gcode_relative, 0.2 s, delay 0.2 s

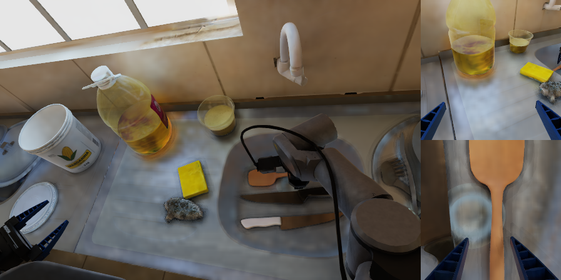R 515 -164 36, 14 11 -98, 97 18 15, 49. L 245 406 306, 89 -39 -25, -40 -92 1, 101. Camera 155 -212 829, 48 36 -80, 19 -93 -30

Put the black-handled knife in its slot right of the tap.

T1 G91 G1 X-6.7 Y-9.0 Z4.6 A-0.8 B1.4 C0.3 S60.5
